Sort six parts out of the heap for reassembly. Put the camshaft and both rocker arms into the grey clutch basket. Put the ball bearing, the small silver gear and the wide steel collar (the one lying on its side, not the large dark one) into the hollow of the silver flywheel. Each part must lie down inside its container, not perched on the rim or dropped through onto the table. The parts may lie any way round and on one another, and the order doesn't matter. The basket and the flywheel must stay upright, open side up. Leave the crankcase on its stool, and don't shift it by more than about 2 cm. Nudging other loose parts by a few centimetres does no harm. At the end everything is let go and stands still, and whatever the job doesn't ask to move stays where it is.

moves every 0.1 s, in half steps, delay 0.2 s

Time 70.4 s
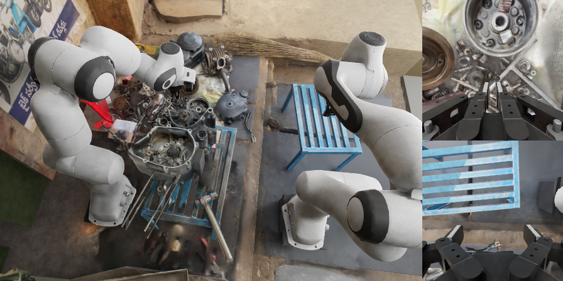C565 R606729395499600499490499400085e596644278 L459784436498600500488499401006e414643365

L344484501501576494500
L356486500502570496500
L394496494502554496499
L426508491502540496499
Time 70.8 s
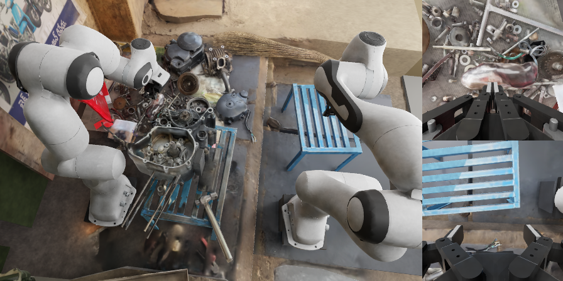C565 R606729395499600499490499400085e596644278 L433784440498600499449498414002e407641363

L464524485502524496499
L487534482502514496499
L498546484499506496499
L499556486
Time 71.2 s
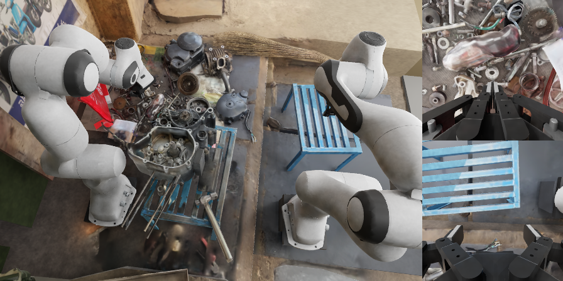C565 R606729395499600499490499400085e596644278 L421786441499600500433499426002e404640363

L497552490
L497546492
L496530495
L496516498
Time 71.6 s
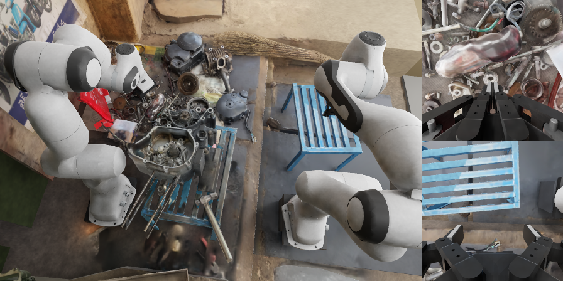C565 R606729395499600499490499400085e596644278 L422792440500600500432500426002e404642367

L497506500
hold
hold
hold
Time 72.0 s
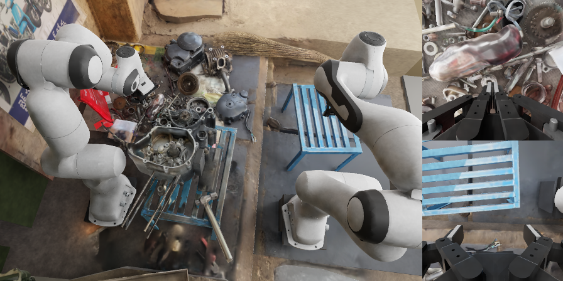C565 R606729395499600499490499400085e596644278 L422795439500600499432500426002e404643370

hold
hold
hold
hold
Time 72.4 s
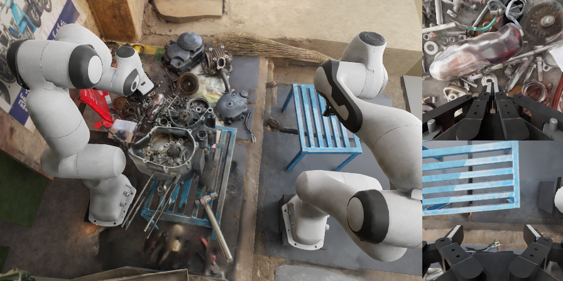C565 R606729395499600499490499400085e596644278 L421794440500600500432500427002e404643370

hold
L499508498
L499516498
L498520497
L498520497
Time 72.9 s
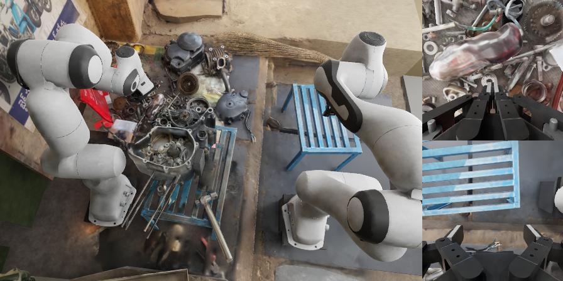C565 R606729395499600499490499400085e596644278 L421795440500600500432500427002e404644370

L499518498
L502514499
L502512499
L503512500
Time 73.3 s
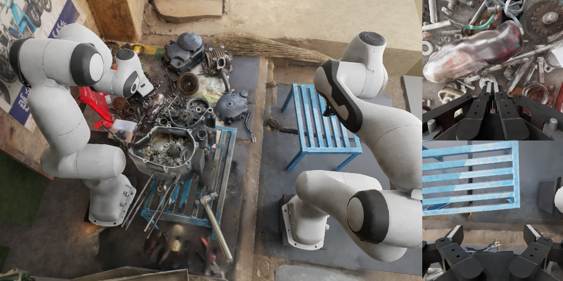C565 R606729395499600499490499400085e596644278 L421798439501600499431500427002e404645373

L501512502
L501514502
L504514502
L504514502
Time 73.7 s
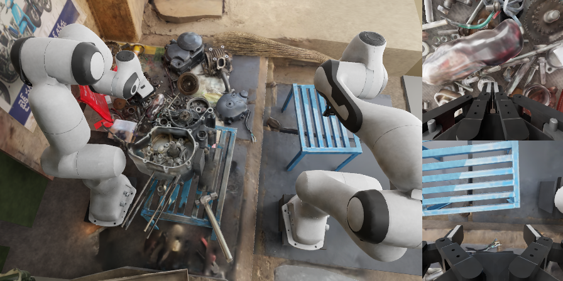C565 R606729395499600499490499400085e596644278 L421799439501600499431500428002e404646374

L505510504
L506506505
L506502505
L506500505
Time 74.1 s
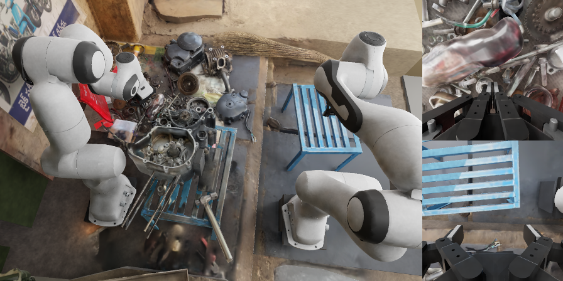C565 R606729395499600499490499400085e596644278 L420801439501600499431500428002e404646376

L504500502
L499500498
L496500495
L493500490
L490500487
L488500484
L487500480
L484500475
L481500472
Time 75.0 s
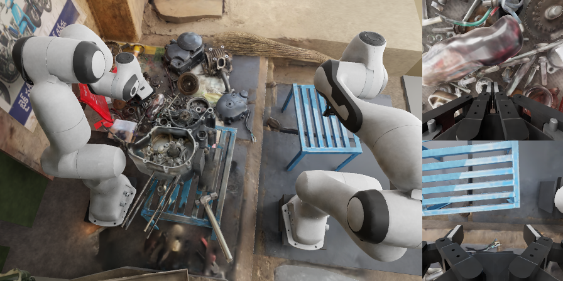C565 R606729395499600499490499400085e596644278 L420801439501600500431500428002e404646376

L477500470
L474500465
L471500462
L473500463
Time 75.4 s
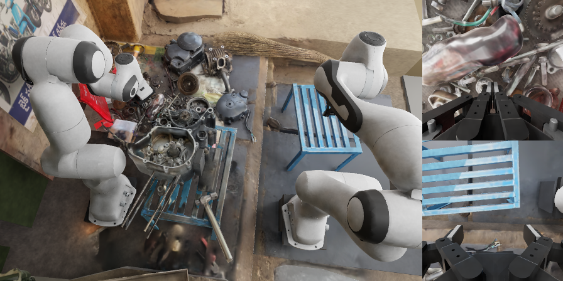C565 R606729395499600499490499400085e596644278 L420801439501600501431502428002e404646376

L477500465
L479500466
L481500467
L482500469
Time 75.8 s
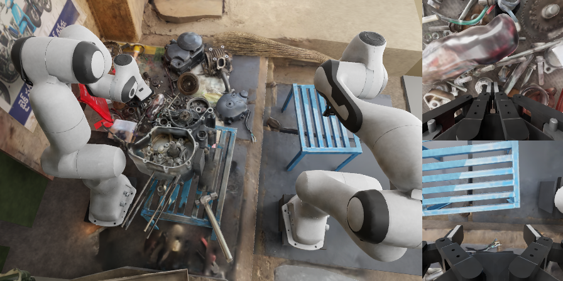C565 R606729395499600499490499400085e596644278 L419801438501600501432502427002e404646375

L482500469
L482500469
L482500469
L483500470
L485500474
L489500478
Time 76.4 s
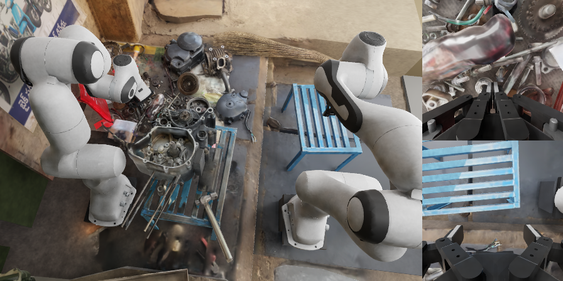C565 R606729395499600499490499400085e596644278 L418801437501600501432501427002e404646375

L494500485
L497500490
L501500494
L502500496
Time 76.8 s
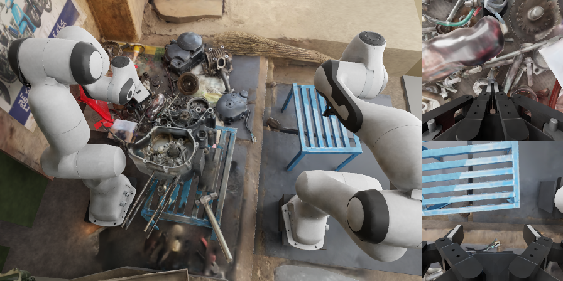C565 R606729395499600499490499400085e596644278 L416801435500600500432501427002e403645374

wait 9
L500500497
hold
L499492498
L499486498
L499476498
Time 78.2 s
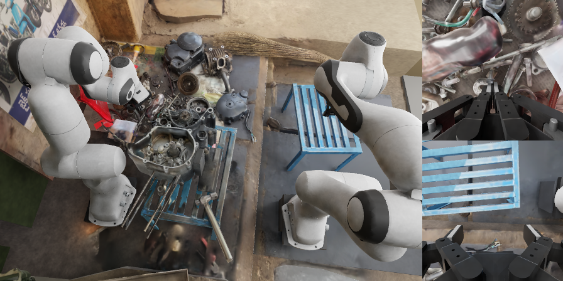C565 R606729395499600499490499400085e596644278 L416801434500600500432500427002e403645373

L502468499
L509464508500500500518
L516462518503500500518
L522462526504500499517
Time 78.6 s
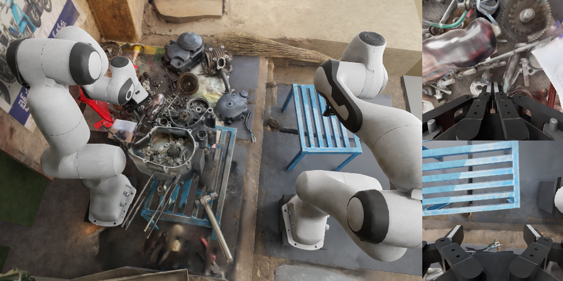C565 R606729395499600499490499400085e596644278 L415801433500600498431499427002e403645373

L521468524504498499505
L523472528504498499519
L526472531504498499519
L528472534503498498519
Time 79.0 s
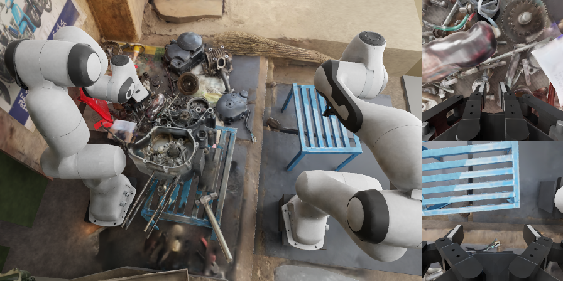C565 R606729395499600499490499400085e596644278 L416799433500600498431499428019e403644371

L526472535503498498506
L525474534
L522474533
L520476530
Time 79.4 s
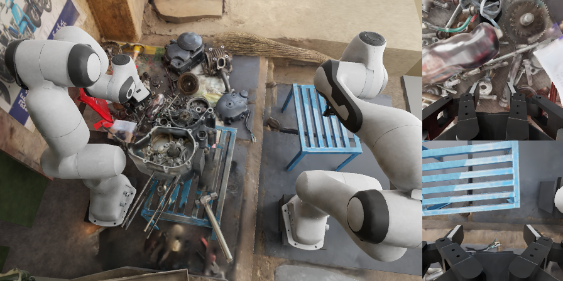C565 R606729395499600499490499400085e596644278 L417799433500600498430499429038e403644371

L520476530
L519476528
L518478524
L515484516
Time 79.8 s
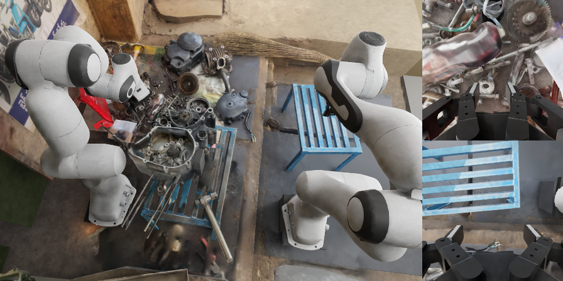C565 R606729395499600499490499400085e596644278 L417798435500600499430499429038e403644370

L508492507
hold
L499504496
L499504496
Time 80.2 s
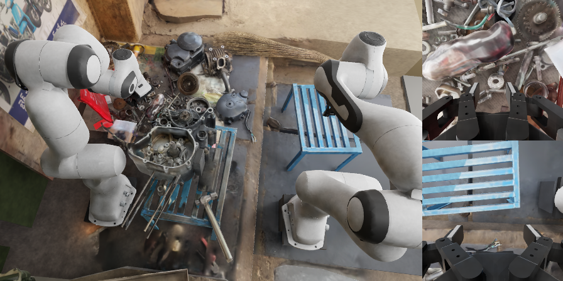C565 R606729395499600499490499400085e596644278 L419795438501600500431501428038e403643369

L499504496
L499504496
L499504496
L499504496
L500504497
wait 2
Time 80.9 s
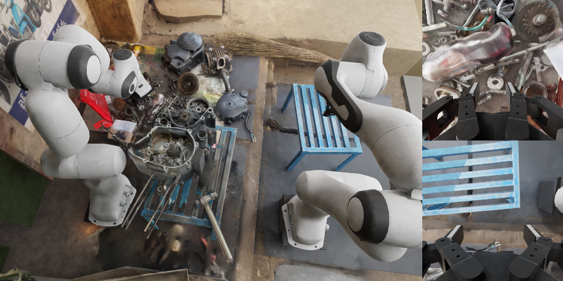C565 R606729395499600499490499400085e596644278 L419795437501600500431500428038e404643369

hold
hold
hold
hold
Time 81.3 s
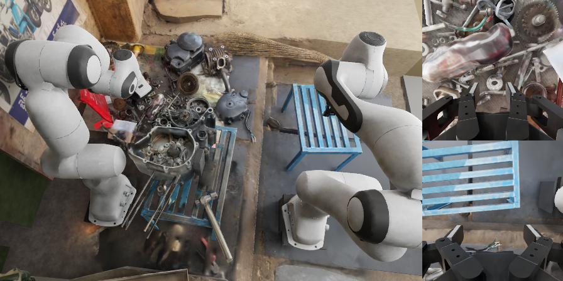C565 R606729395499600499490499400085e596644278 L419795437500600500431500428038e404643369

L500506500501500502493
L498512497501500502493
L496516495501500502493
L496520495
L498522497
L500524500
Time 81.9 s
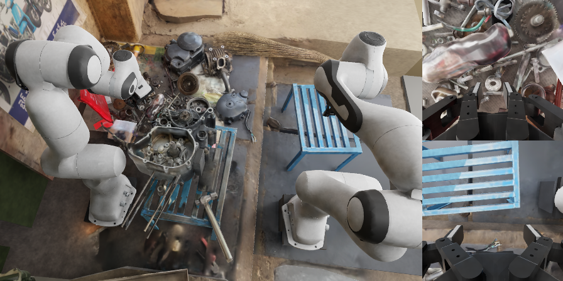C565 R606729395499600499490499400085e596644278 L419796436500600499431500428032e404643369

L500524503
L501524504
L501524504
L502524506
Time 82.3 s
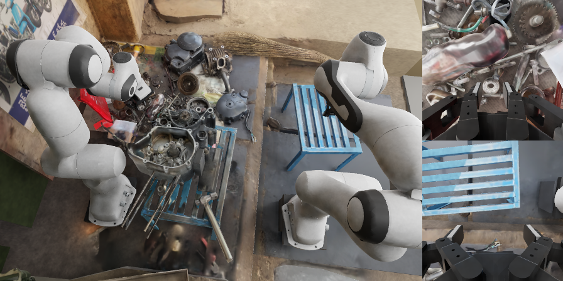C565 R606729395499600499490499400085e596644278 L419798435500600500431500427031e404644370

L500526507
L500526507
L500526507
L502524509
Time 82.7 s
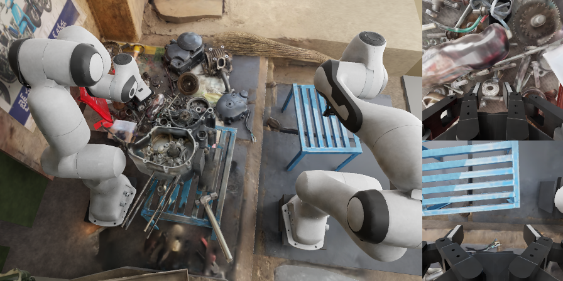C565 R606729395499600499490499400085e596644278 L419799435501600499431500427031e404644372

L502520509
L501516512
L501514512
L502512513
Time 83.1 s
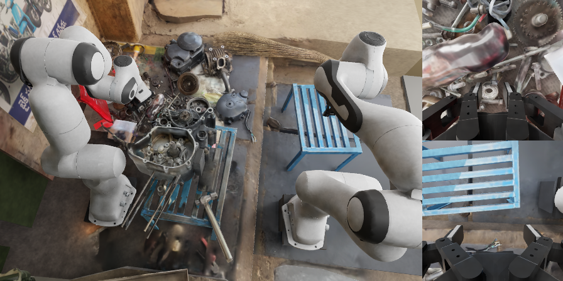C565 R606729395499600499490499400085e596644278 L419801435500600499431500427031e404645374

L502512513
L502512513
L501510512
L502510509
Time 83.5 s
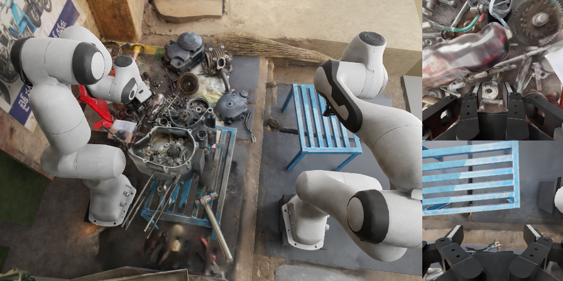C565 R606729395499600499490499400085e596644278 L419802435500600500431500427031e404646374

L499510506
L498508501
L497506500
L498502497
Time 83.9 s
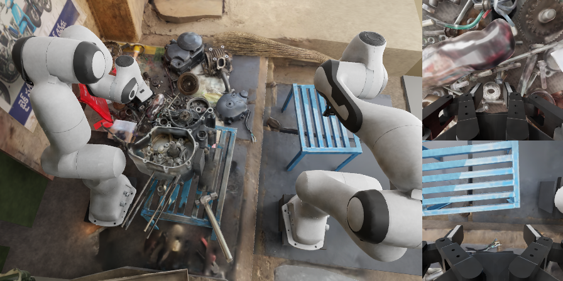C565 R606729395499600499490499400085e596644278 L419802436500600500431500428031e404646376

L498498497
L498496497
L498494497
L498494497
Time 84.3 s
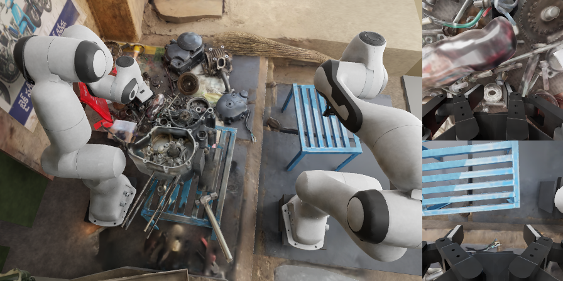C565 R606729395499600499490499400085e596644278 L419804436500600500431500428031e404647377

L498494497
L498494497
L498494497
L498494497
L499494498500500500506
L499494498500500500506
L499494498500500500506
L499494498
L500494497
L500494497
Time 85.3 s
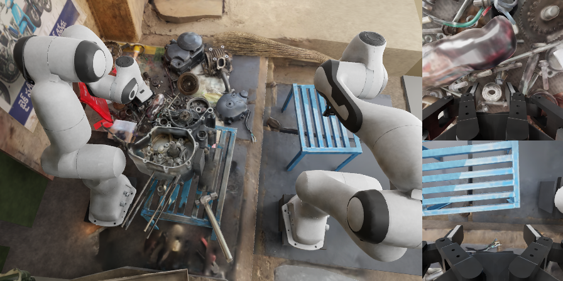C565 R606729395499600499490499400085e596644278 L419804436500600500431500427037e404647377

L503494498
L502494499
L502494499
L502496499
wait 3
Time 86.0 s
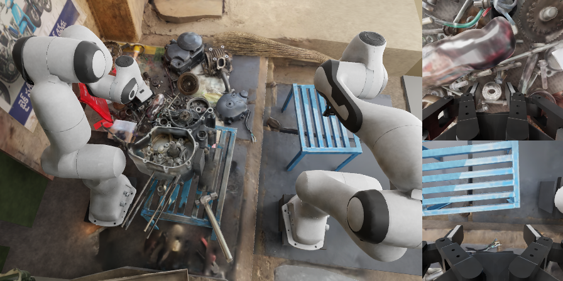C565 R606729395499600499490499400085e596644278 L419803436500600500431500427037e404647376

hold
hold
L500500500500500500463
L500500500500500500463
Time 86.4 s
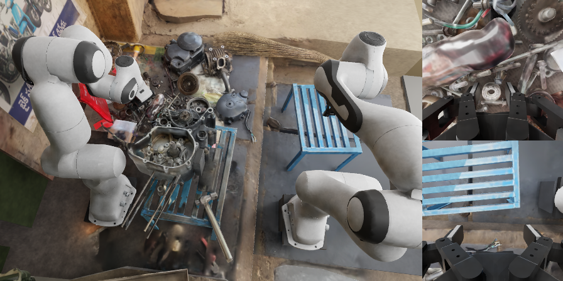C565 R606729395499600499490499400085e596644278 L419803436500600500431500427037e404647376

L500500500500500500464
L500502500499500498475
L500502500499500498474
L500502500500500500474
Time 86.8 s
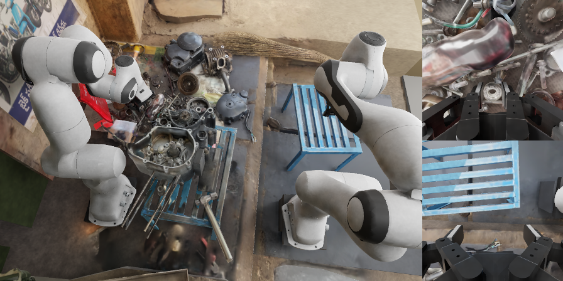C565 R606729395499600499490499400085e596644278 L419803436500600500431500427026e404646376

hold
hold
hold
hold
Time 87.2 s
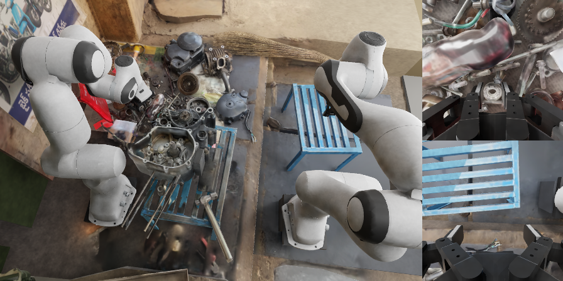C565 R606729395499600499490499400085e596644278 L419803436500600500431500427026e404646376

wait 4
L505496504
L506492505
L506478501
L502464496
L500430493
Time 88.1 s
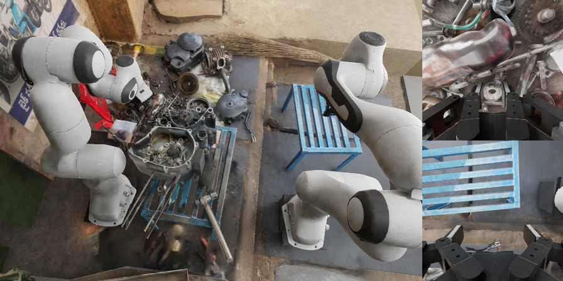C565 R606729395499600499490499400085e596644278 L419803436500600500431500428026e404646375

L500398487
L516374488500504497490
L527362490502508499490
L562384493502518499490
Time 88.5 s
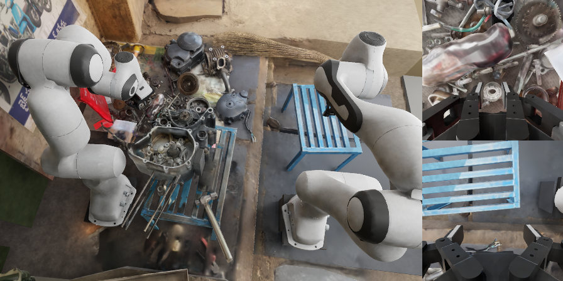C565 R606729395499600499490499400085e596644278 L420796436500600499431499428026e404643369

L594414495502528499490
L630452498500536500490
L657482500499542498490
L671496505496546498490
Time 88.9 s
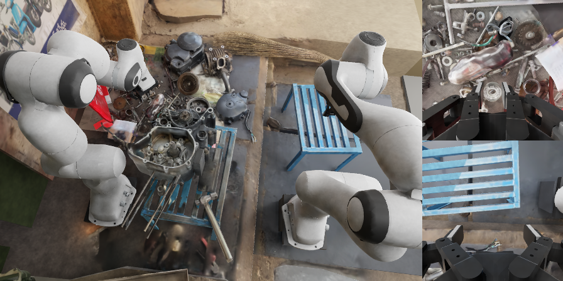C565 R606729395499600499490499400085e596644278 L428779436499600501424500435026e406638354

L673506508496548498490
L671512512494550499490
L669516516496550501490
L663518518496548501490
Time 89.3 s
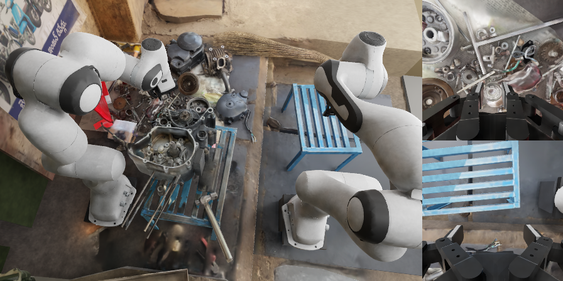C565 R606729395499600499490499400085e596644278 L453776434500600502411501455026e410638354

L659518519496548501490
L630526520496538501490
L603532521497530502490
L563546521497518502490
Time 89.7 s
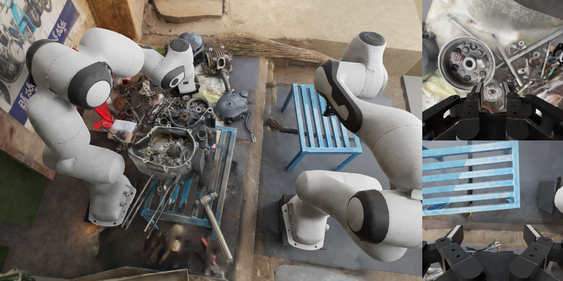C565 R606729395499600499490499400085e596644278 L476776433501600502403501478026e416641362

L536554521497510502490
L517550520
L510544520
L511530522
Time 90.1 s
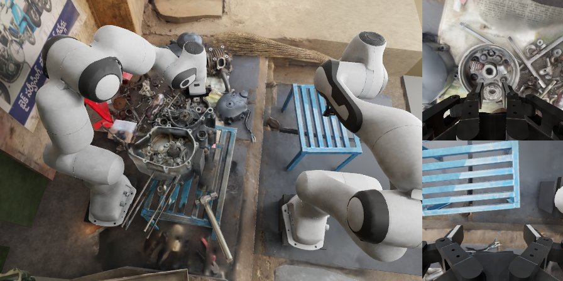C565 R606729395499600499490499400085e596644278 L486781433500600500401500488026e420645369

L513518520
L514510519
L514506519
L514506519
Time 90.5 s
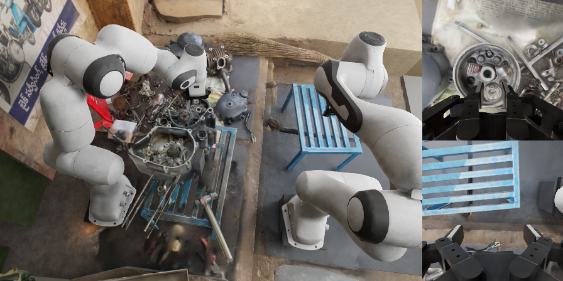C565 R606729395499600499490499400085e596644278 L485785433499600498401499489026e420647372

L513508518
L512508516
L510508510
L506508505
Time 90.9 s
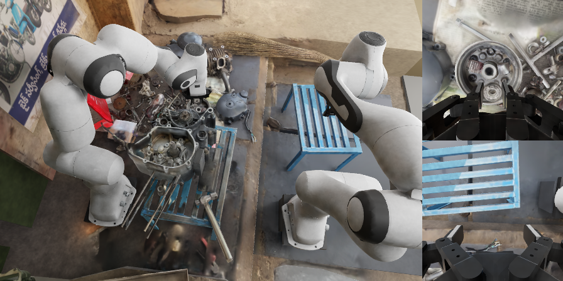C565 R606729395499600499490499400085e596644278 L486784435500600500401500489026e421648373

L502504503
hold
L497496500
L497494500
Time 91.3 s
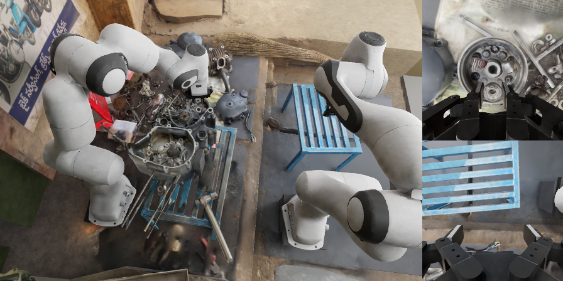C565 R606729395499600499490499400085e596644278 L487786436500600500401500488026e421649375

L499496498
L498496497
L498496497
L498496497
L498496497
L498496497
L498502497
L498510497
L498514497
L498518497
L498522497
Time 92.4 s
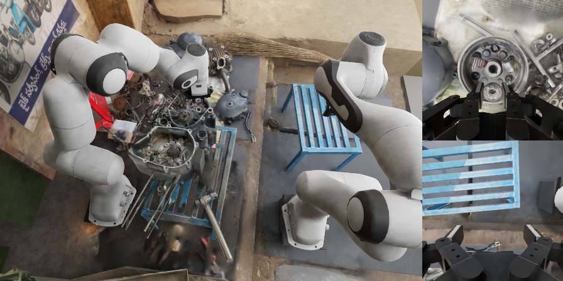C565 R606729395499600499490499400085e596644278 L487786436500600500401500488026e421649375

L499526496
L500528497
L500528497
L500530497
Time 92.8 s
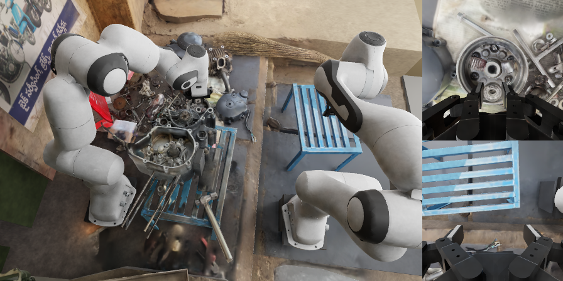C565 R606729395499600499490499400085e596644278 L487787436500600501401500488026e421649375

L502528499
L502528499
L502528499
L502524499
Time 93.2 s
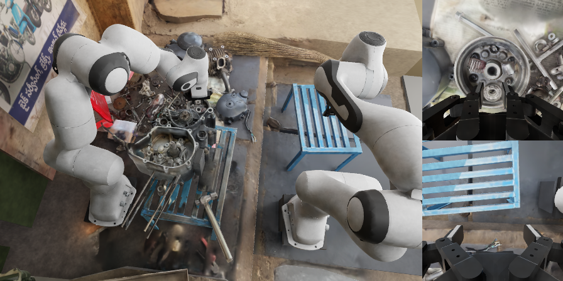C565 R606729395499600499490499400085e596644278 L487789436500600501401500488026e422650376

L502520499
L503516500
L501514502
L501512502499500498514
